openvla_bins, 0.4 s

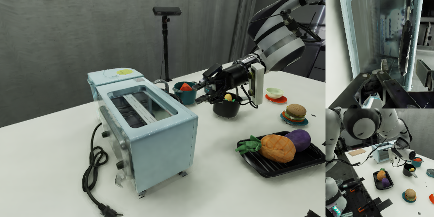R 113 -46 577, -88 44 -16, -27 -75 -60, 44. Camera 445, -2 -86 -52

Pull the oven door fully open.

128 128 128 128 129 128 136
